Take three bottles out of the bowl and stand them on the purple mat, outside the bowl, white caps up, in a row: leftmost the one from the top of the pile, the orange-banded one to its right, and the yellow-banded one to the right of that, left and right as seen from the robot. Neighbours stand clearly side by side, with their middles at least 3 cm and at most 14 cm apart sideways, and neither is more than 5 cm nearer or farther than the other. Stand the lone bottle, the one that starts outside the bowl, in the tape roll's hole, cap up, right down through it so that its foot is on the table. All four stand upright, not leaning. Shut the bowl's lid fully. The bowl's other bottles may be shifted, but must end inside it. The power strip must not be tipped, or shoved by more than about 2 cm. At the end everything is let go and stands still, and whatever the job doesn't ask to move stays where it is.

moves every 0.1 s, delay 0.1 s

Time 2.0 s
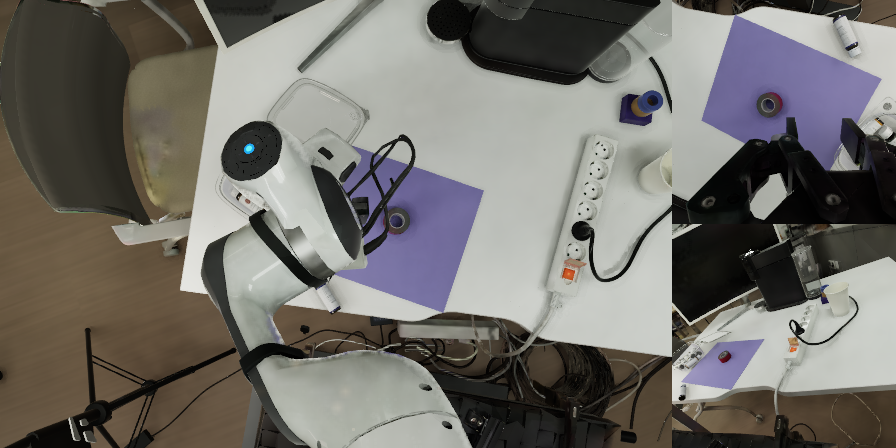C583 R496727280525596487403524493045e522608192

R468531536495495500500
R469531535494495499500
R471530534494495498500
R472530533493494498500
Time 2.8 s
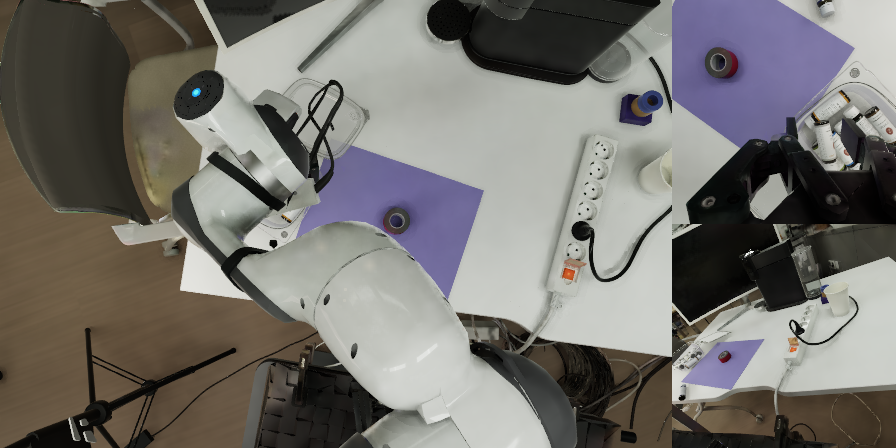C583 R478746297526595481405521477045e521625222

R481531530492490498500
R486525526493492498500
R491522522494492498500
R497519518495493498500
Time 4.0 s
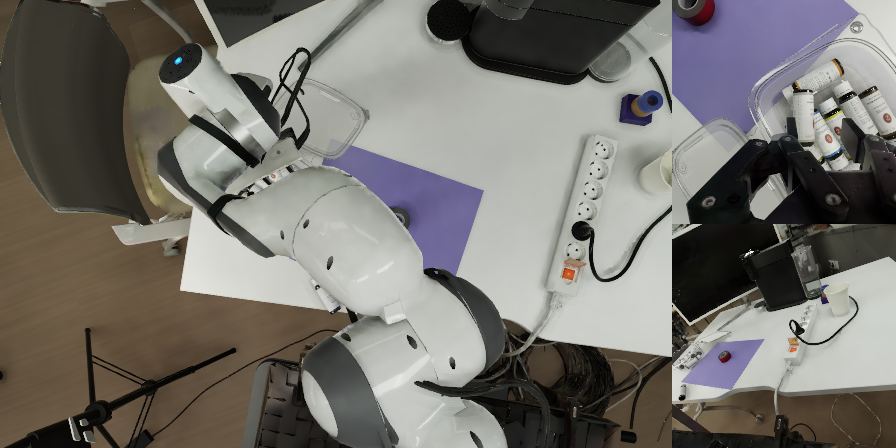C583 R470764307528592474410516459045e514647238

R504502506499497497500
R504500506499498497500
R505498505499498498500
R505498505499498498500
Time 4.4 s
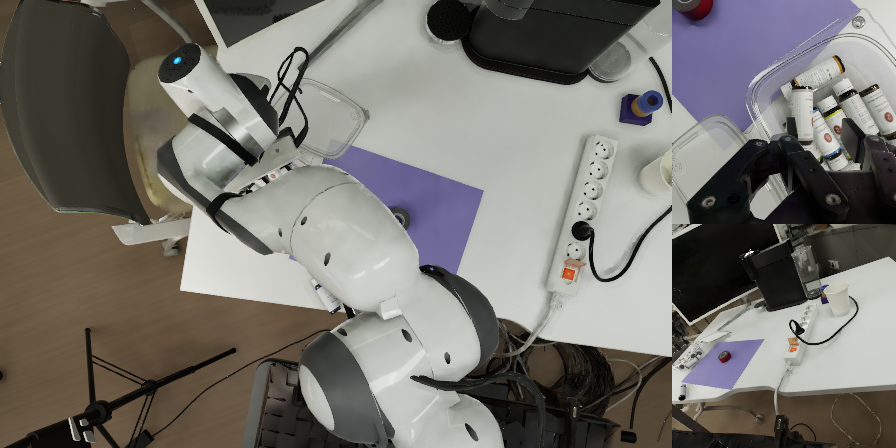C583 R469766307529592474411516458045e513649239

R505498505499498497500
R504498504
R502499503
hold
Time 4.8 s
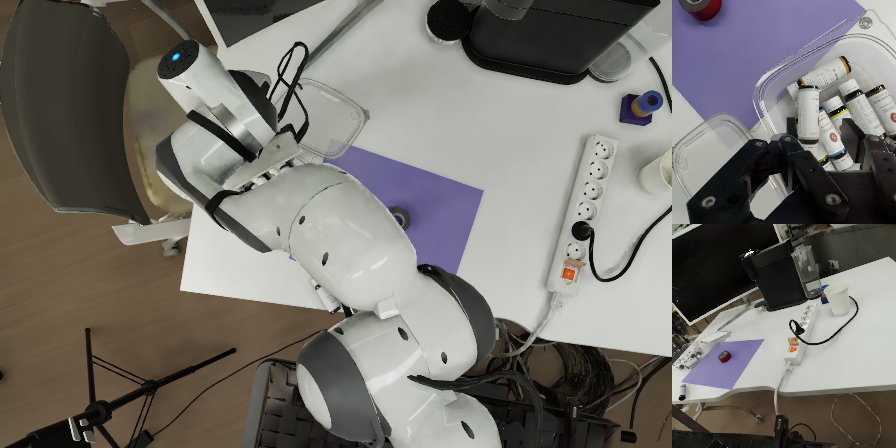C583 R471765308531591473412517457045e512650239

hold
hold
hold
hold
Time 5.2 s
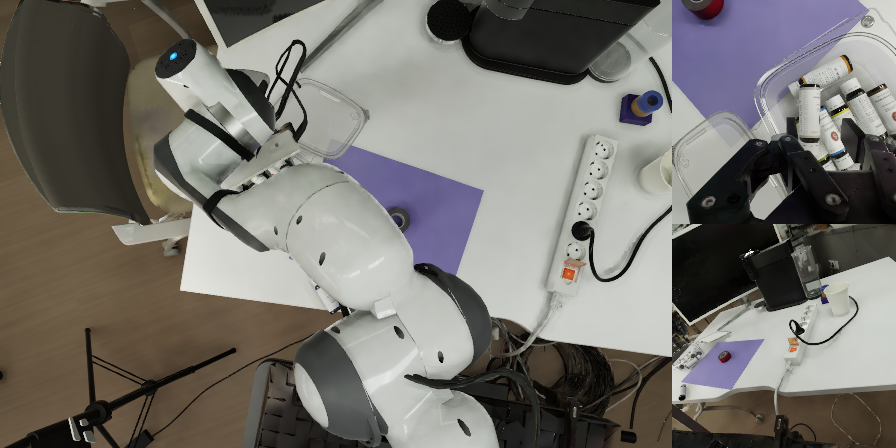C583 R471765309532591473412518456045e512651239

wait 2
R502509500501501501489
R503517500501501501489
R504522501502501501492
R502520501502501502500
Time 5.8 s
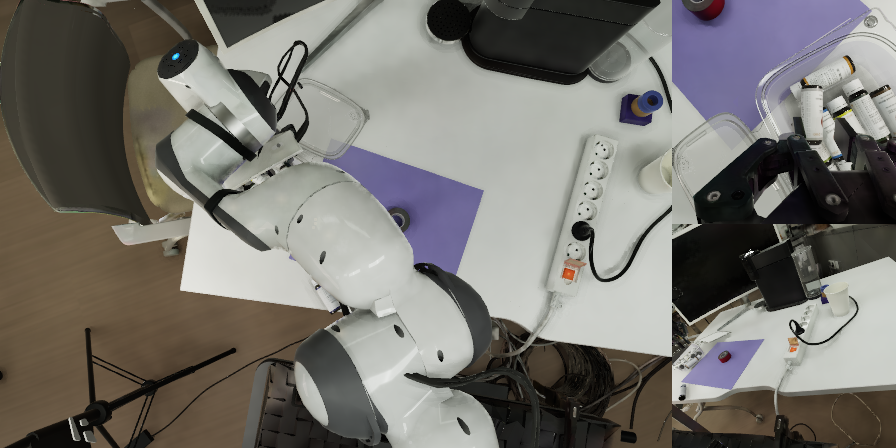C583 R472767309532591473412518456034e512652240

R501519502502501502500
R500516502502501502500
R499514502503501502500
R499514503503501502500
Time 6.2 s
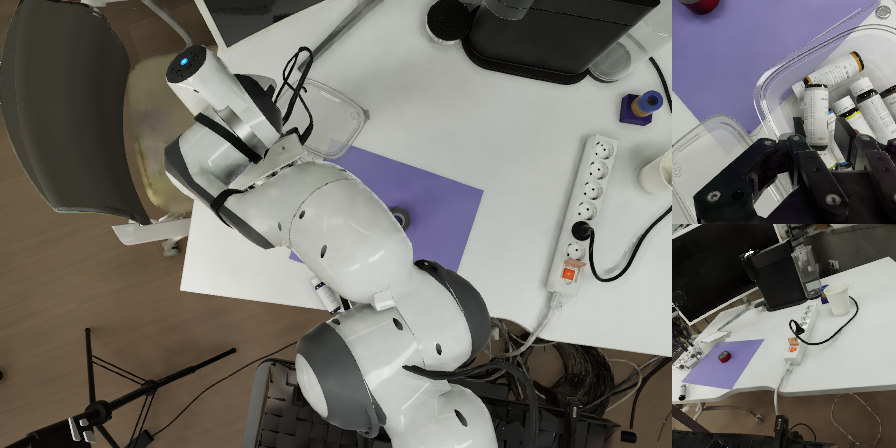C583 R473772309532591473412518456034e512654241

R499513502503501502500
R500513501
R499510500
R499509499
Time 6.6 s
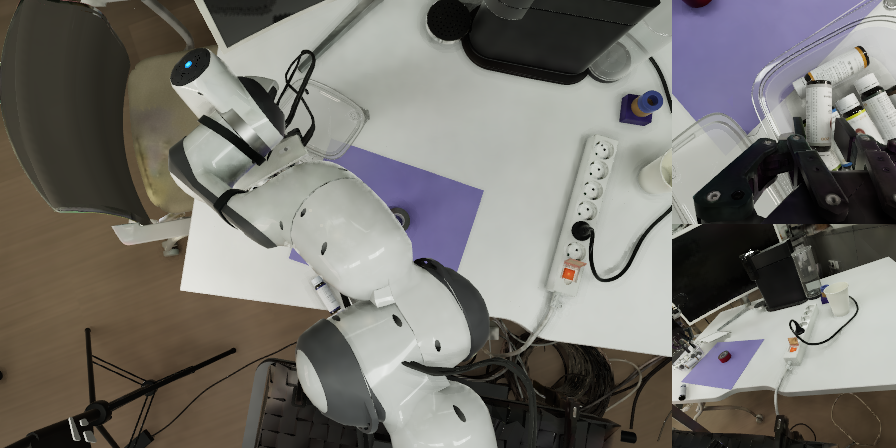C583 R473775309532591473412518456034e512655241

R499508499
R499507499
R499506499
R499505499
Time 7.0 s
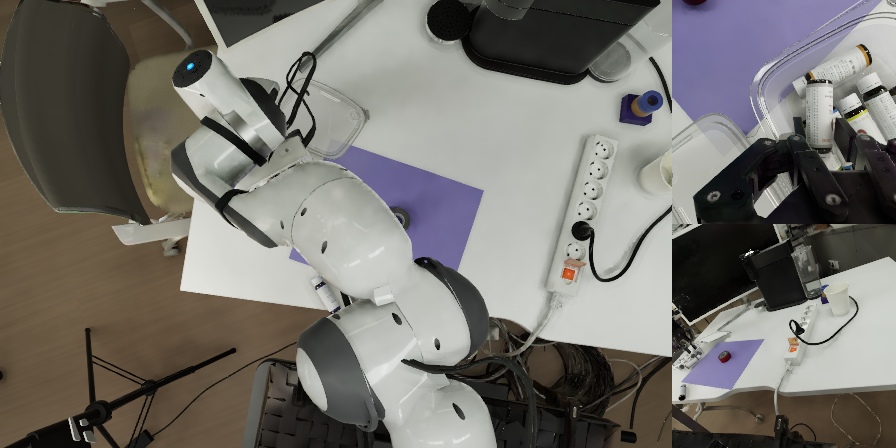C583 R473776309531591473412517456034e512656241

R499504499
R499502498
hold
R501498499
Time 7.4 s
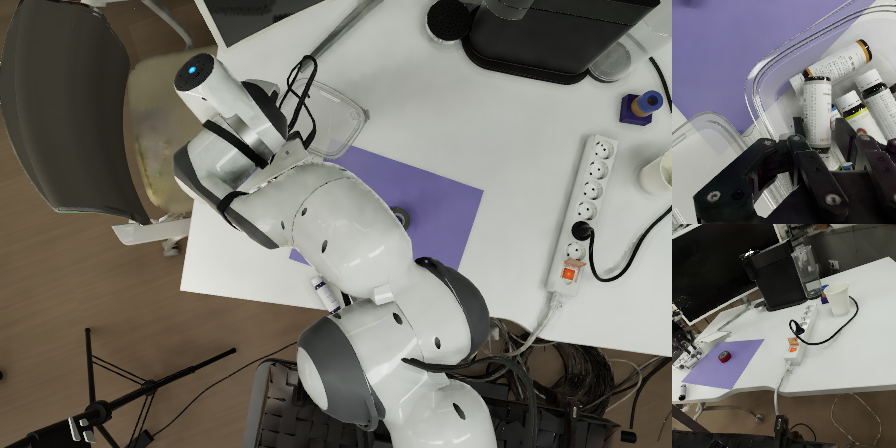C583 R473778309530592474411517457034e512656241

R501496499
R501495499
R500496499
R500497499
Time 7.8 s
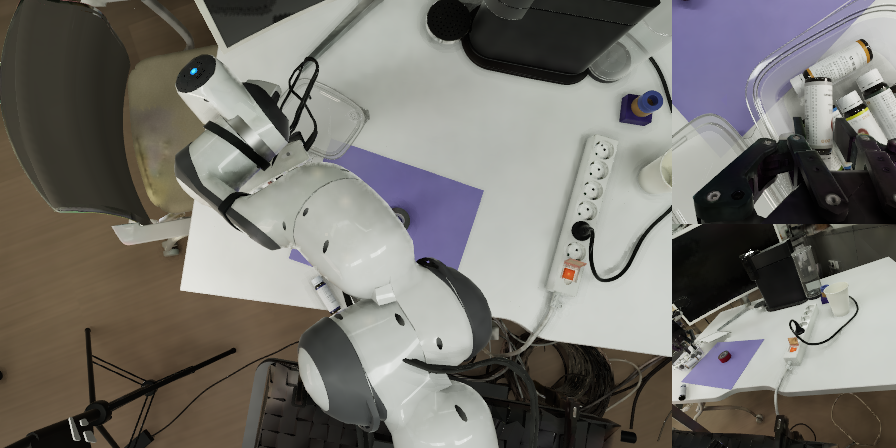C583 R473777309530592475411517458034e513655241

hold
hold
hold
hold
